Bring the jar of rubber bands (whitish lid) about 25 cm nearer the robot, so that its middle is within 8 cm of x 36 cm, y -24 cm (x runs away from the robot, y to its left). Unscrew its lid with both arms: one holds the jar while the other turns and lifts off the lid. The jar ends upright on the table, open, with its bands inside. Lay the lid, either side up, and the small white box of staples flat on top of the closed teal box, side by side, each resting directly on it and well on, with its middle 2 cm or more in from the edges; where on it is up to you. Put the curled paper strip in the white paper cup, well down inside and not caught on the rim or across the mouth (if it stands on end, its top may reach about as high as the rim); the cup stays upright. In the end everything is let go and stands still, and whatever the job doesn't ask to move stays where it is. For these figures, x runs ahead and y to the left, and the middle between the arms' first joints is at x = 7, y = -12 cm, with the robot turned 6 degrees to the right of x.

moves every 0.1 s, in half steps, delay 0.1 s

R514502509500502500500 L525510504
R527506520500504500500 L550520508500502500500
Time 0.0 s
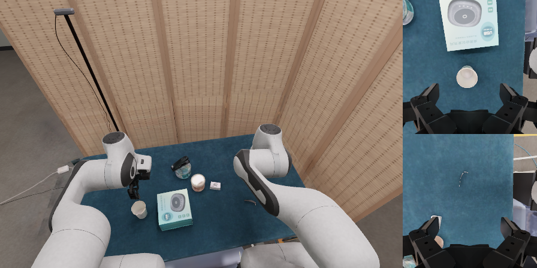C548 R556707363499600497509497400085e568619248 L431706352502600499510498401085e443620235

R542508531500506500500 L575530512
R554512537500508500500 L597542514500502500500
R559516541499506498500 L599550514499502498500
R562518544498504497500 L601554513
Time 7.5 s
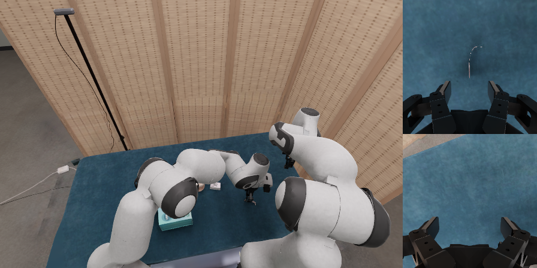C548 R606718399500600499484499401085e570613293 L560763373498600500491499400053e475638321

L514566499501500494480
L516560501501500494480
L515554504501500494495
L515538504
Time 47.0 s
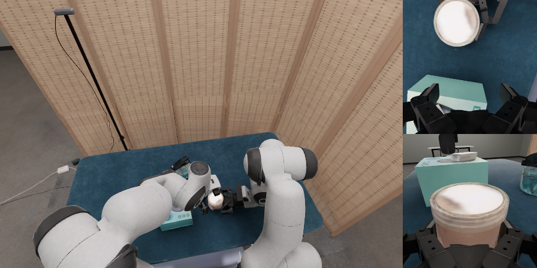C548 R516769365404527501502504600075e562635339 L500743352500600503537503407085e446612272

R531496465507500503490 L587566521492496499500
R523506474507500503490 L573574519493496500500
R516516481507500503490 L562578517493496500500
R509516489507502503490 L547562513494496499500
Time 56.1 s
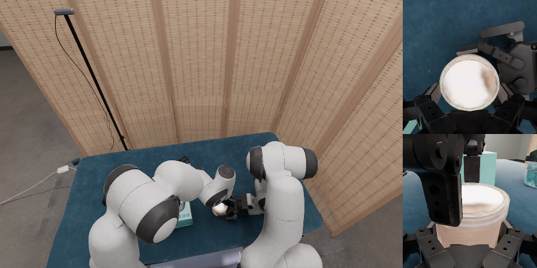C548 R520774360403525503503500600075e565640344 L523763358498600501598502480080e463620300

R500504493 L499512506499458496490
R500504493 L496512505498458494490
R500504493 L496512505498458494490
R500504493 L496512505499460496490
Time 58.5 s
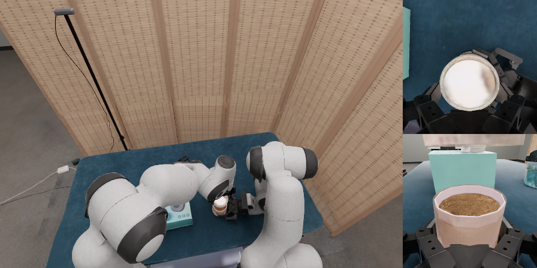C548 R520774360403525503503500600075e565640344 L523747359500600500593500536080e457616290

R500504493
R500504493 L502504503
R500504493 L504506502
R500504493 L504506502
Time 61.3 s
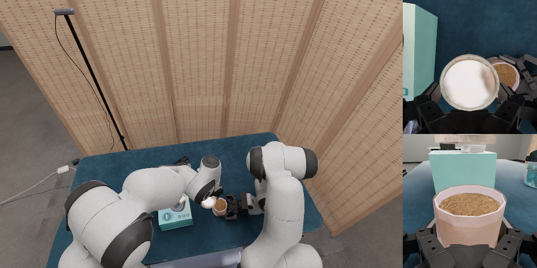C548 R520774360403525503503500600075e565640344 L504746357499600498594502535080e448613283

R500500493 L385482460
R500500493 L385484460
R500500493 L385488460
R500500493 L385490460506502498490
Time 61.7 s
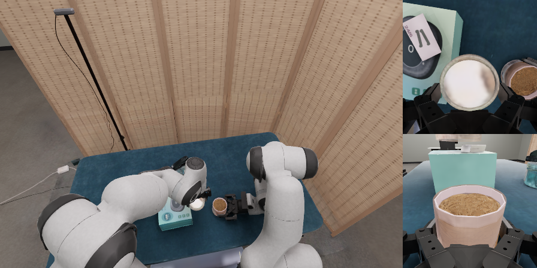C548 R520774360403525503503500600075e565640344 L490745353500600497593501536080e441612275

R500500493 L387490461507502500490
R500500493 L386492462507502500490
R500500493 L383492461507502503490
R500500493 L393492464507502503490
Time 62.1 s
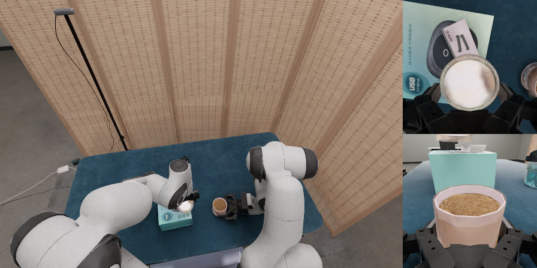C548 R520774360403525503503500600075e565640344 L476745350501600497593500536080e435612267

R500500493 L397496464507502503490
R500500493 L403498464507502503490
R500500493 L418508465507502503490
R500500493 L433516469504502502490
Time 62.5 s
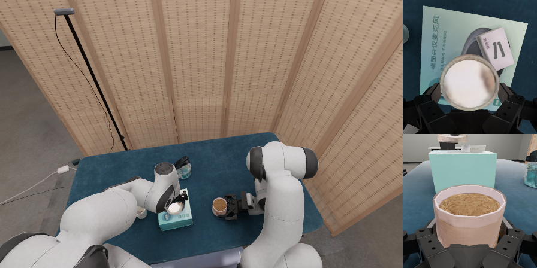C548 R520774360403525503503500600075e565640344 L463746348501600498593500536080e432613260

R500500493 L454526474505502504490
R500500493 L466532480507504503490
R500500493 L476536488507504503490
R500500493 L480542490507504503490
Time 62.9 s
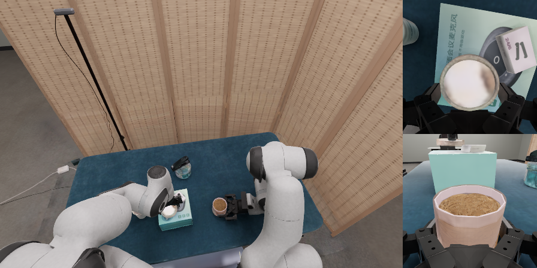C548 R520774360403525503503500600075e565640344 L460748345502600498593499536080e431613259

R500496493499498498514 L481536491505502504490
R500492493499498498510 L483528493504502505490
R500492493499498498510 L484518495504502505490
R500492493499498498508 L482516496504502505490
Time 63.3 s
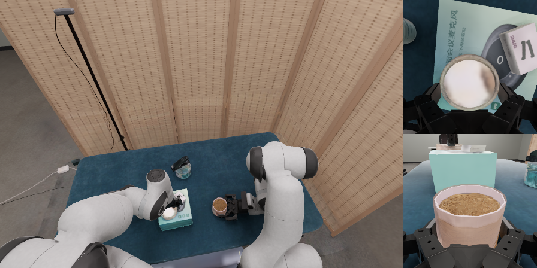C548 R521775360404527503503500600085e565640344 L459751345502600499593499536080e431613260

R508478497 L484516495504502505490
R519472499 L482516496504502505490
R530468498 L484514495502502503514
R542464497 L484514495502502503506
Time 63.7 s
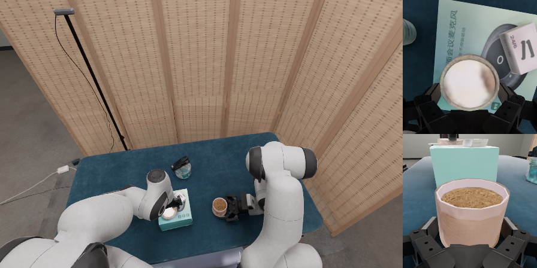C548 R522776360404528503503500600085e565640344 L459751345502600499593499536080e432613261

R546460496499498506500 L484514495502502503506
R548454498499498506500 L484514495
R546444502499500508500 L488494494
R541434502499500508500 L495470496
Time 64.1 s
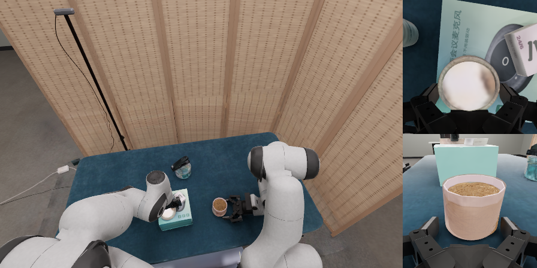C548 R528775359404529502502500600085e567639343 L457753344500600500594500535085e432613261

R540410503499500508500 L500438500
R537390503499500508500 L503408500
R536366501497500507500 L506378501
R535350497496502508500 L506358501
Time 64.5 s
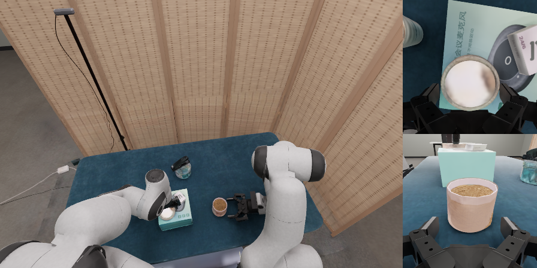C548 R534769360404529502501498600085e569635339 L456747345499600498593501535085e430614255

R523372494495502506500 L506384498
R510400490495502506500 L507418493
R498430484493502507500 L506454488
R495452479493500507500 L505474486
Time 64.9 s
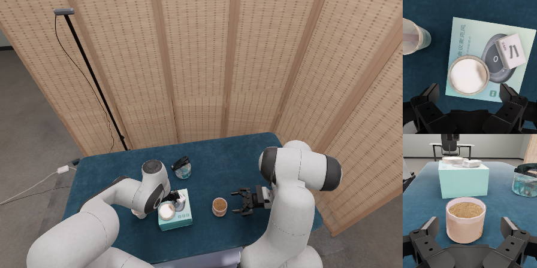C548 R538758362404528503502497600085e571628330 L457735346500600501594500535085e426618245

R496464478492500506500 L505482486
R499466481492500506500 L505484486
R499464488494500505500 L506482488
R499468496 L507482493
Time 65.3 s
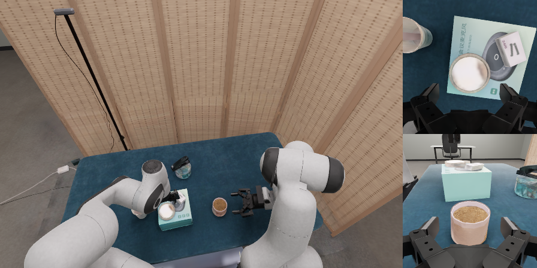C548 R537756359404527501501500600085e571626328 L456735345499600500594501534085e426618243

R500476500 L506486495
R498486501 L506492498
hold
R500504500 L502504499
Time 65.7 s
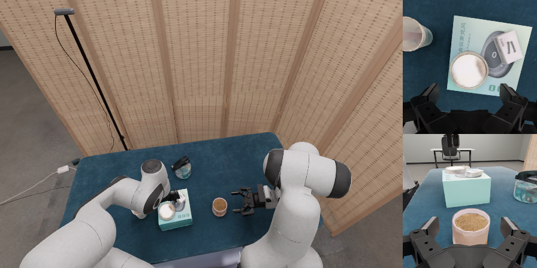C548 R537752359403526502502500600085e572624324 L457732344500600501594500535085e425620240

R500510500 L502506499
R500510500 L500506500
R500510500 L500506500
R500510500 L500506500
R500510500 L500506500
R500510500 L498504501
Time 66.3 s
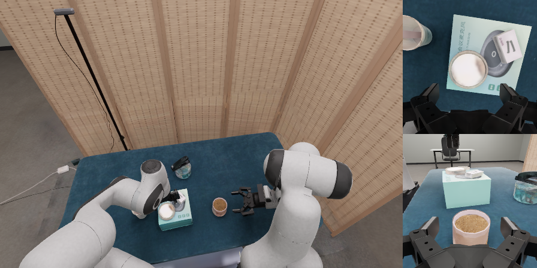C548 R537752359403526502502500600085e572624324 L457732344500600501594500535085e425620240

R501510502 L500504503
R501510502 L500502503
R501508502 L501502504
R501506504 L501502504
